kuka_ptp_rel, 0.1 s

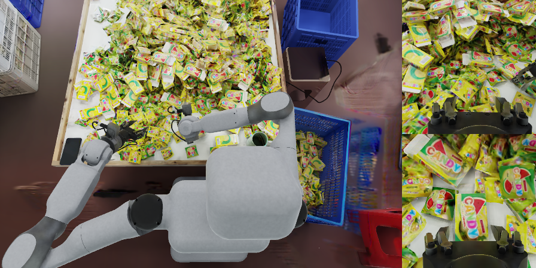R joints -156 -84 97 95 146 2 66, 454 117 18, 41 8 -91, 19 -98 0, 70. L joints 151 -21 -103 -128 -72 30 11, 387 329 162, 62 -33 -71, -47 -88 0, 64. Camera 5 52 1214, 30 0 -95, -1 -100 0

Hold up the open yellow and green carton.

R: GRIP(69.0)
L: GRIP(63.2)
